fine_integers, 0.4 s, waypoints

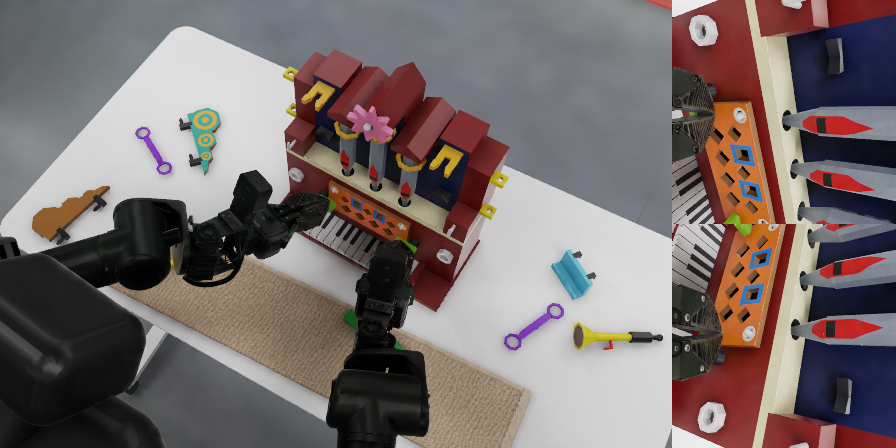R 553 -122 101, 87 25 -42, 27 -96 -1, 0. L 560 26 102, 85 -31 -42, -34 -94 1, 0. Camera 5 -327 1204, 42 25 -87, 51 -86 0
55329,-12209,10070,-25047,-3426,-15946,0,55989,2650,10233,24558,-4250,15751,0

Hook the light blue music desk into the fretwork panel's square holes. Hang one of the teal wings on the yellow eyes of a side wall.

52038,-13497,12229,-25081,-3329,-15987,0,52673,3954,12187,24621,-4208,15724,0
